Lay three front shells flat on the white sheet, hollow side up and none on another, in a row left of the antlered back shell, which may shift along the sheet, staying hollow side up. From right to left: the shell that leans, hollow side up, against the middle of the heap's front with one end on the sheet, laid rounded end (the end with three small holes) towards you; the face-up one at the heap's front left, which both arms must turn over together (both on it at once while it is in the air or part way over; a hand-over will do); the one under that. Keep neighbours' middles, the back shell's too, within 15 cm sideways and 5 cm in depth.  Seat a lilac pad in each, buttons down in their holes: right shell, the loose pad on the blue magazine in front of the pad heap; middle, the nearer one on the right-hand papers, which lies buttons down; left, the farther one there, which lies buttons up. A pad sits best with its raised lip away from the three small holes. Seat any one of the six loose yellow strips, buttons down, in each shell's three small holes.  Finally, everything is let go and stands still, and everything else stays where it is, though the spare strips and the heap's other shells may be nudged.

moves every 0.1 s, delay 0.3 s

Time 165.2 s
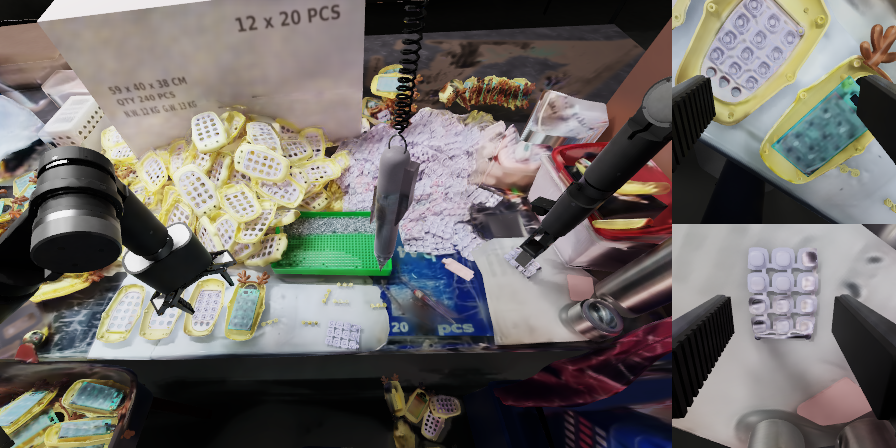C555 R593640329501600500582499557054e631564258 L438636306499600505576497564073e381589261

hold
L504501500499502500500e504500501
L518505499499507499500e514501502
L537509497498513499500e527503502
L552512493497519499500e540503503
L564511490498523498500e548502502
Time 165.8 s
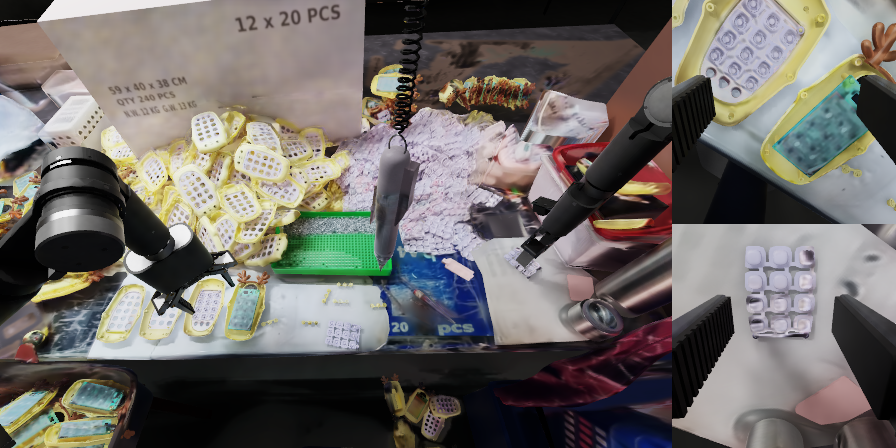C555 R593640329501600500582499557054e631563258 L441637306500600505579497561073e385589261

L572510487498526497500e553499500
L574508484498528498500e556496499
L572505482499527498500e555493497
L567501482500525498500e551492495
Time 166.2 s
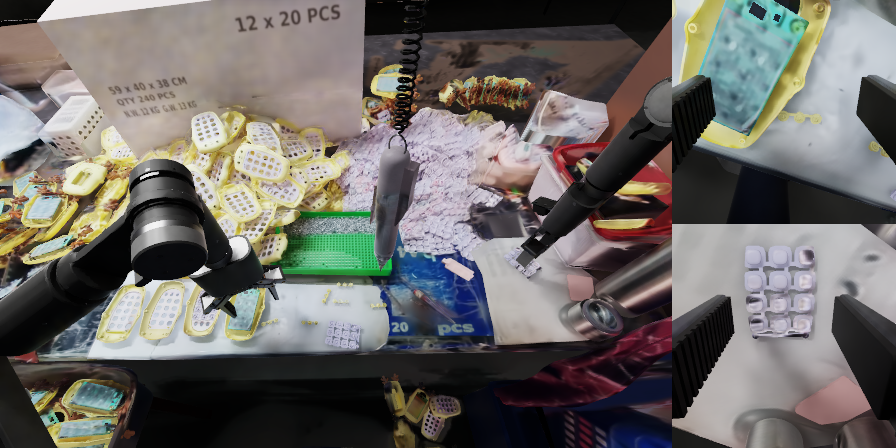C555 R593640329501600500582499557054e631563258 L470643301503600501597497525073e404589261

L556498483500521499500e543491495
L543497486500516499500e533492495
L526497491500510499500e520495496
L510499496500503499500e507498498
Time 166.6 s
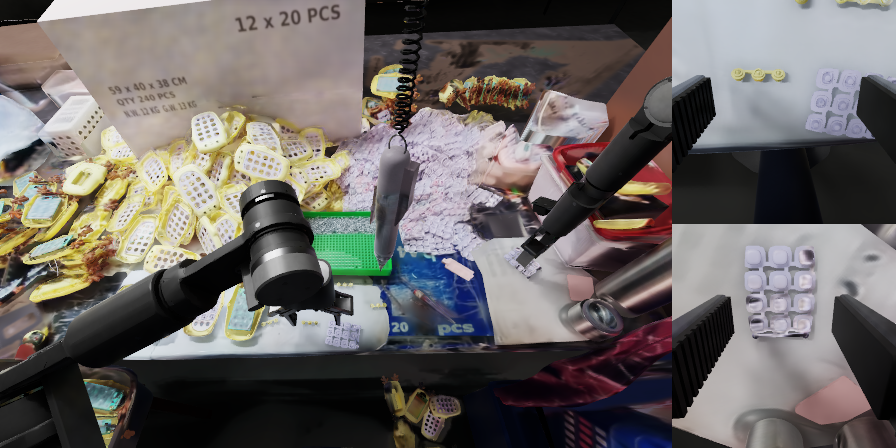C555 R593640329501600500582499557054e631563258 L494644293505600499599495489073e421587259

L503500499
hold
hold
hold
